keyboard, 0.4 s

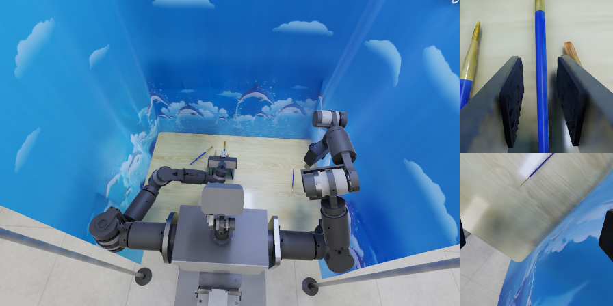R 404 951 537, 2 100 1, 80 -2 60, 86. L -9 1252 730, 3 72 69, 100 1 -6, 20. Camera 1273, 2 85 52, 100 -2 0

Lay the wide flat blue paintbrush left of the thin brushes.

L> d1 f4 w2 q1 x20
